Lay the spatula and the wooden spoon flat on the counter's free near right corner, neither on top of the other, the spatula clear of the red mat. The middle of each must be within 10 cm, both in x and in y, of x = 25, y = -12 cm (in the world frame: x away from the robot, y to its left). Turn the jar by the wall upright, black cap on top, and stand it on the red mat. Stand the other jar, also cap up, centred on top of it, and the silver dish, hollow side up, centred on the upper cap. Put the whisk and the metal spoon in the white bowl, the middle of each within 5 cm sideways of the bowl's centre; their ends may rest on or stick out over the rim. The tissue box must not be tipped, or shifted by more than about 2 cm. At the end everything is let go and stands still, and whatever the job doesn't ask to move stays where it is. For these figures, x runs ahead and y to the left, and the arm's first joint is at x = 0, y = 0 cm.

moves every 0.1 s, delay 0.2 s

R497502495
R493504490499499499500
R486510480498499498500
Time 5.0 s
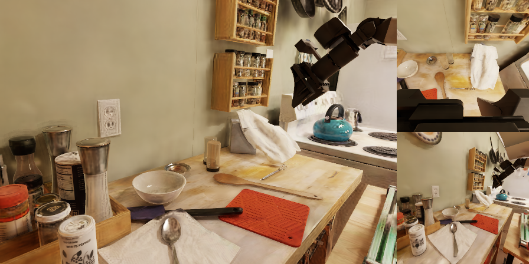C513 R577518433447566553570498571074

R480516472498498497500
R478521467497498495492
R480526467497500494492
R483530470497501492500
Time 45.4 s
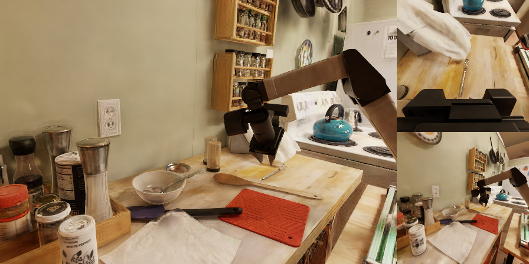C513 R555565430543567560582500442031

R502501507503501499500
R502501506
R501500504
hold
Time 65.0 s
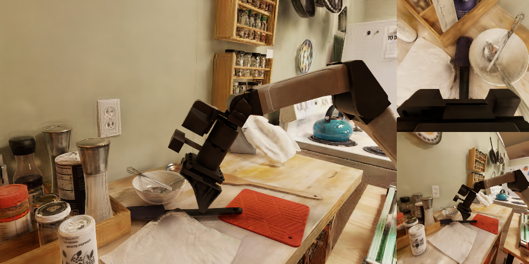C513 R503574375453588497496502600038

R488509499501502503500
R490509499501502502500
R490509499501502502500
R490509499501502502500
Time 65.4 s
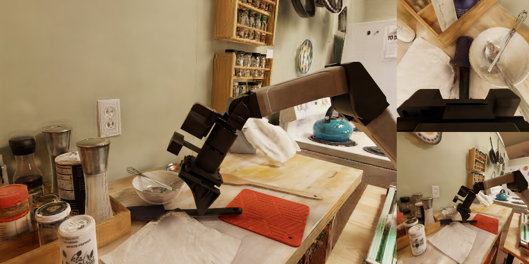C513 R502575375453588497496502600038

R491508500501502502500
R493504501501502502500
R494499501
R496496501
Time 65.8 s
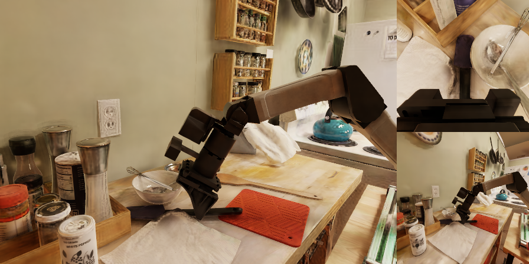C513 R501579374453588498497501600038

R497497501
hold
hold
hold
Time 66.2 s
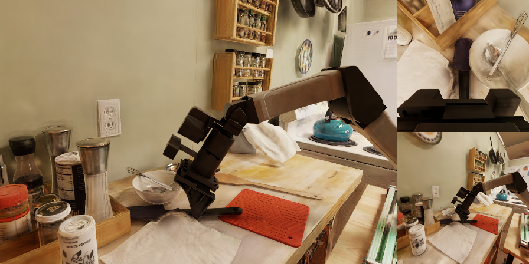C513 R499578375451587499498500600038

hold
R502501500
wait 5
R502500500500500500462
R502500500500500500462
R502501500500500499476
R502501500500500499477
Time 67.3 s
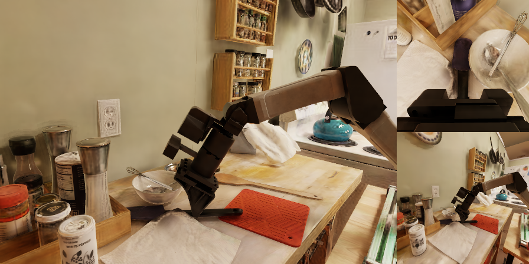C513 R499578375451587499498500600025

R502500500500500499477
R502500500500500499477
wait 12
R506495499
R510491499499500497490
R524487498499500496490
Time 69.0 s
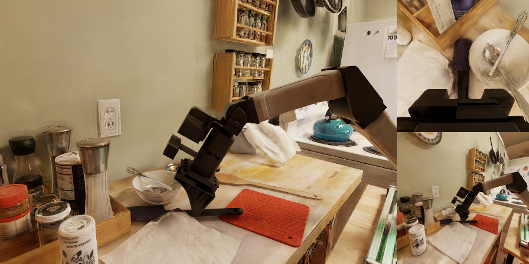C513 R499578375451587499498500600024

R538483498499500495490
R537483498500500496490
R538480496500501499490
R534478494500502503490
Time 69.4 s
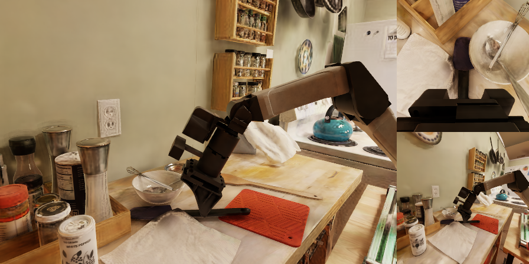C513 R504578375454589499498500600024

R533477492500503505490
R528476490500505509490
R523476489500506512490
R520476490500507514490
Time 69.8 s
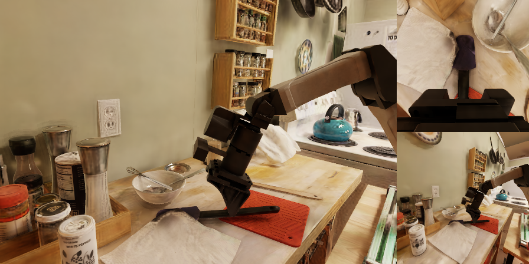C513 R523576372464593499499501600024

R518474491500507515490
R517474492501508516490
R517476493501508516490
R518478501501502513490
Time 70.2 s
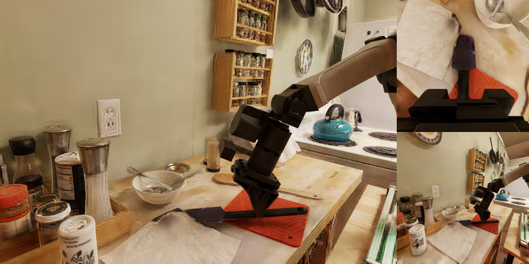C513 R535574369465594501503500600024

R519480509500497511490
R520481516500493509490
R521483523500489507490
R522484527499486506490
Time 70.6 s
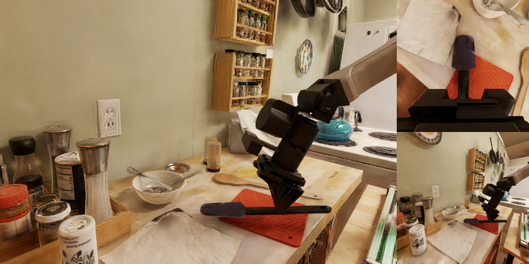C513 R548570368462592503505499600024

R526487528498483504490
R520491518498485503490
R522492516498484502490
R524493517497483503490
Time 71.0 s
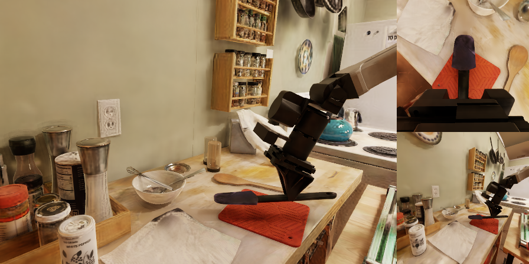C513 R557567378461592500497498600024

R532492523497483504490
R525492519498487504490
R523493518498487505490
R522494519498486506490
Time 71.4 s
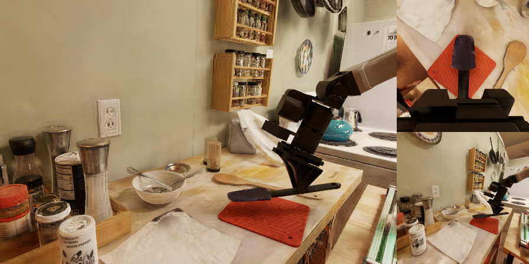C513 R566566385463593494486501599024

R529495525498486506490
R523495520499489505490
R520495519499489506490
R519497521499488506490
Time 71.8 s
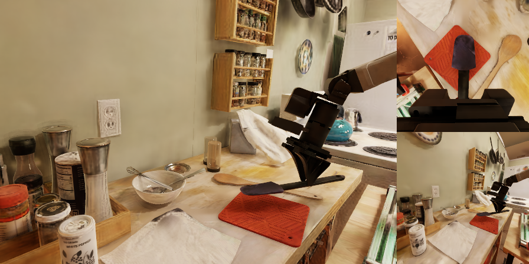C513 R575564393464593490479502598024

R524498528499489506490
R519498522500491505490
R517498521500490505490
R516498524500489505490
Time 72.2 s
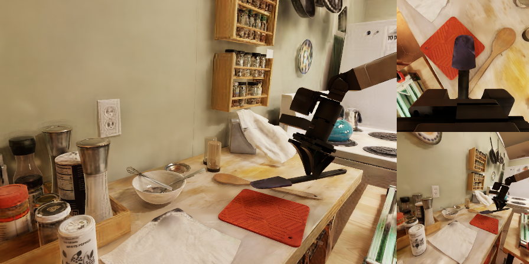C513 R582564402464592487475504597024

R518498532499490505490
R511497528500491505490
R506497530500489506490
R505497533500487506490
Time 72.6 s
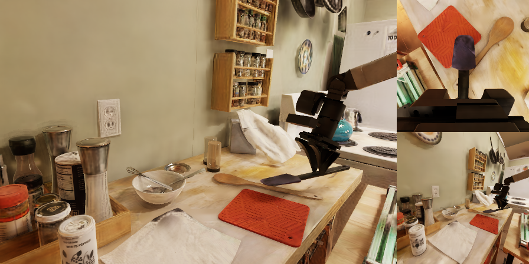C513 R591564410466593483471506595024

R509498540500488506490
R506498533501490506490
R505499531501487507490
R505499533500486507490
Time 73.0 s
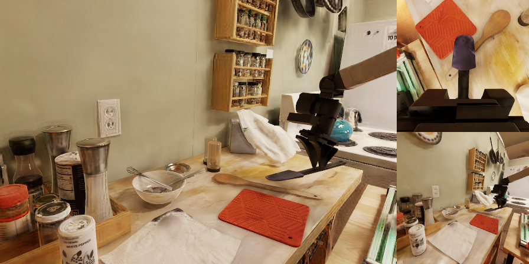C513 R596565420467592479465509593024

R507501541500485507490
R505500534501488507490
R504500533502487508490
R506499533502485509490
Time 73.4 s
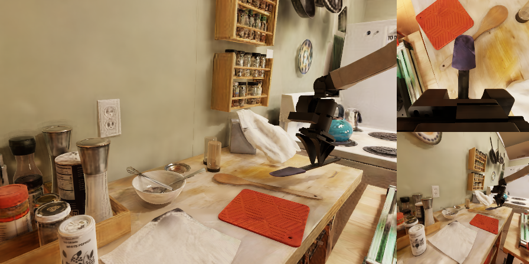C513 R599565429468591474457511590024

R508500540501484510490
R506501533502488509490
R504506527503489509490
R501509520503489509490
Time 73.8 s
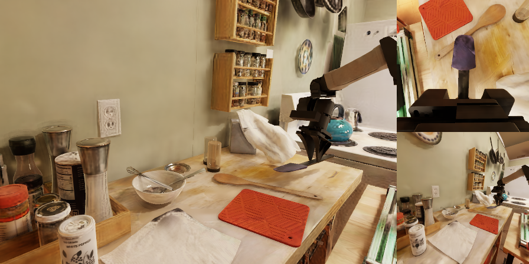C513 R604566442468590470446509584024

R500512521502490509490
R500511522503493508490
R498511518504495507490
R496509512504497507490
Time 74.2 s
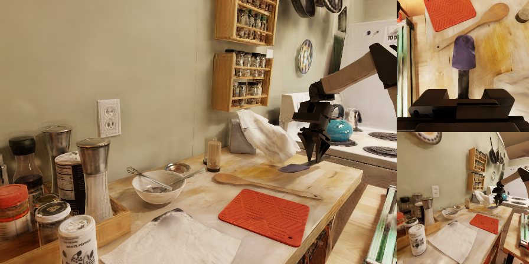C513 R606570447467588466438508578024

R495509510504498506490
R495511510504499506490
R495514510504500505490
R495516510504500505490
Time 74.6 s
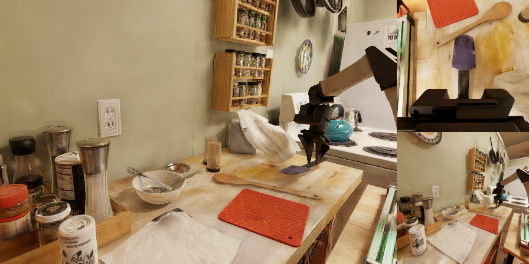C513 R607572449467587464435507576024

R496517510504500505490
R496515509504500505490
R496512509504500505490
R496509509504500505490
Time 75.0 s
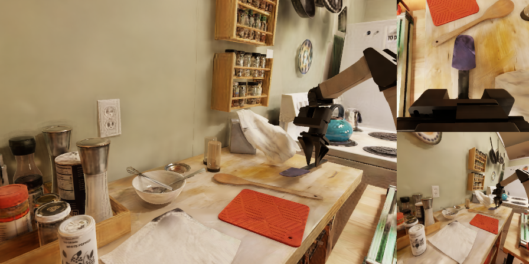C513 R607574449467587464435507576024

R496508509504501505490
R496508509504501505490
R496508509504501505490
R496506508503500504490
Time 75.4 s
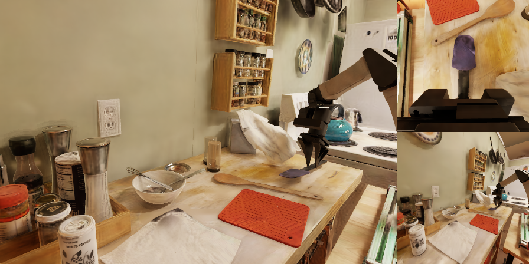C513 R607575449467587464435506575024

R497504507503500503490
R497502505502500502490
R498501502
R500500500
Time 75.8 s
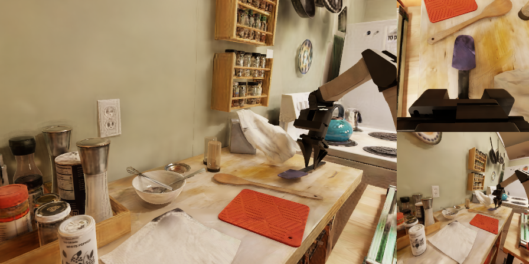C513 R606577451464587466435502576024

hold
R500500500500500501517
R500500500500500500517
R500499500500500500517
hold
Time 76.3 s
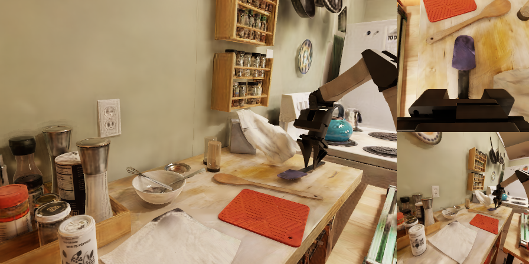C513 R606577451463587467435502576024

hold
hold
R501493499
R501486499
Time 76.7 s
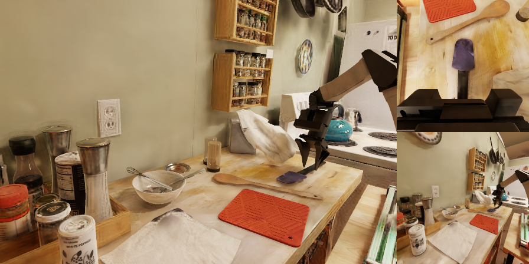C513 R605577451463587467435501576041

R500470500
R500455500
R491445493502504496500
R483442483503508492500
R474455471503513488500
R469468467504516486500
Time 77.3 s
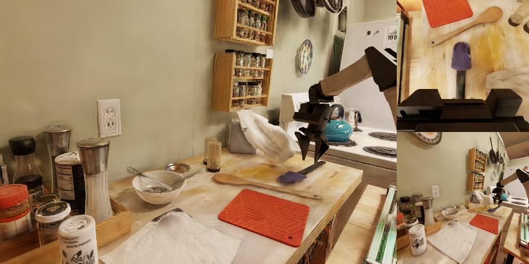C513 R604569452463587468436501577041

R478481475504517487500
R482491478505521489500
R481494481507524490500
R483492487509521492500
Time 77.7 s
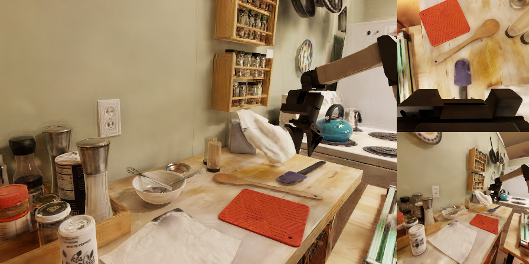C513 R593561442468590471441505581041

R476489486510523495500
R473488486511526498500
R480489490510522499500
R476489487509523501495
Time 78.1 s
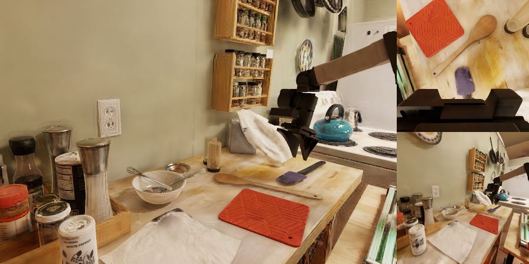C513 R586562434473594479459508591041

R473489487510526502495
R470489483509529504500
R467488480508530506500
R467487483507532509500
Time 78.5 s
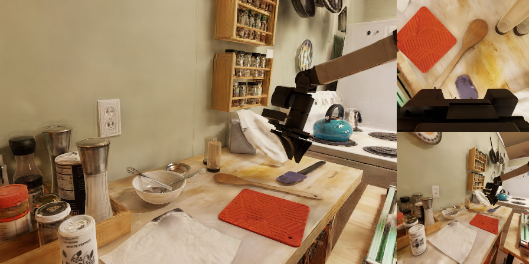C513 R578562427471595489476504597035

R469487485506533510500
R477487492506526509500
R479487493505524509500
R481487494504522509500
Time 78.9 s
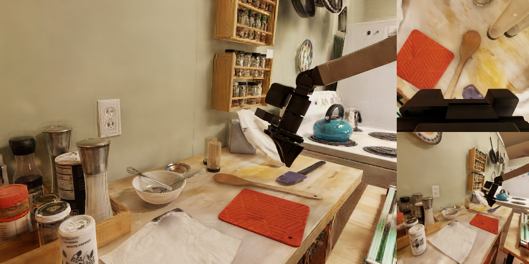C513 R568562419466594500500500600035

R481488493503520509500
R485487495503515508500
R487487496503514508500
R489487497503513507500
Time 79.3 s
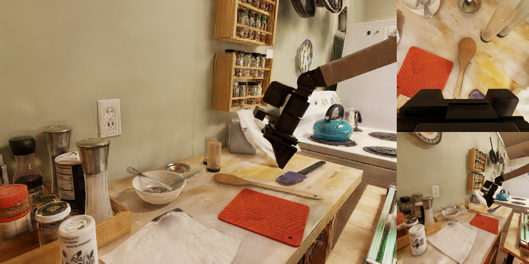C513 R562562416462592506517500599035

R489487495503512507500
R489487495503511507500
R490488496503511507500
R490487497503510506500
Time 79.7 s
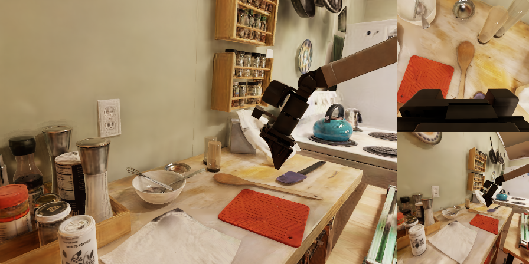C513 R559562414459591510526502596035

R491487497503510506500
R493487499504508505500
R495488500504506505500
R497488501504504504500
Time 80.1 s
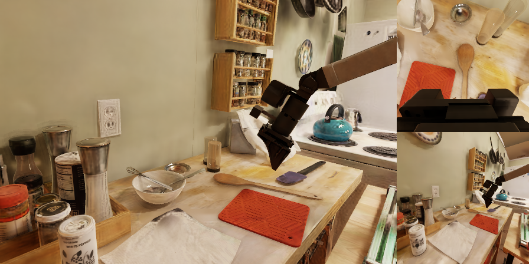C513 R557562412457590512533503594035

R498488501504503503500
R498487501504503503500
R498488501504503503500
R498489501503502503500
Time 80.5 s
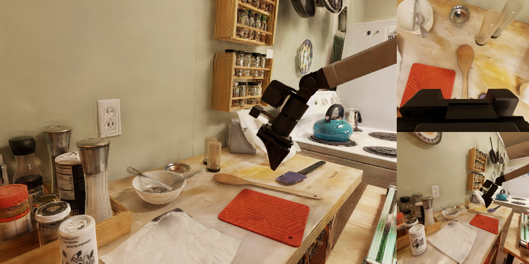C513 R556562412457589514535503594035

R499493501502502502500
R500498501
hold
hold
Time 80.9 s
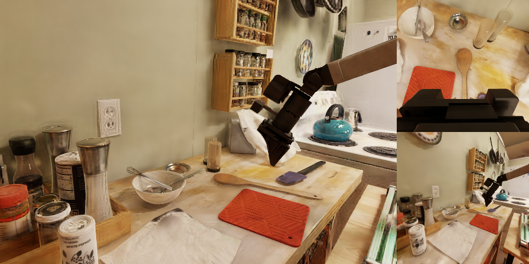C513 R556559412454587517537501593035

hold
R497506501
R494512503
R487523508
R482533510
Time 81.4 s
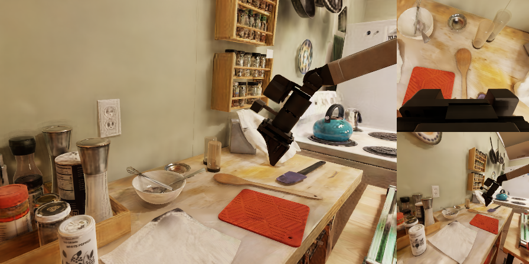C513 R555559413454587518538500593035

R485534509
R488533508
R489528507
R490528507
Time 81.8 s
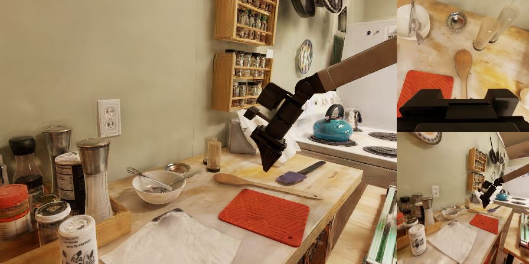C513 R551565415454587518538500593035

R493528506
R496526504
R497523504
R498522503
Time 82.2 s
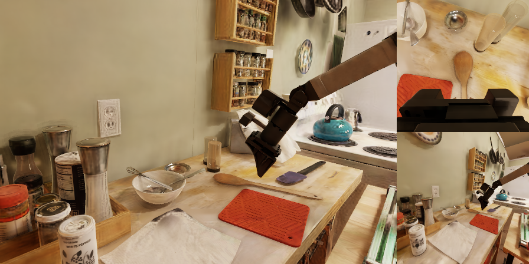C513 R548570416453586519538500593035

R499523503
R500524502499499497500
R501524502498499497500
R501522502498499497500
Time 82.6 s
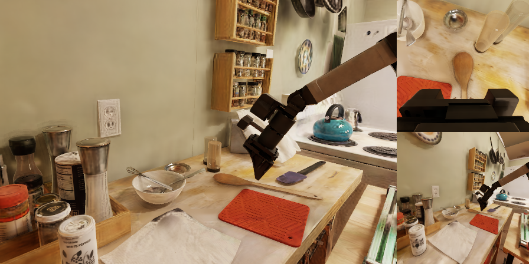C513 R547572417453586519538500593035

R502518501498499497500
R502516501499499497500
R503515501499499497500
R503515501498500497500
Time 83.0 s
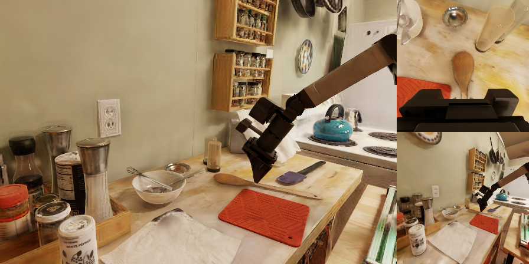C513 R546575417452586519538500593035

R504515500498499496500
R504513499498499497500
R503507500
R501502500
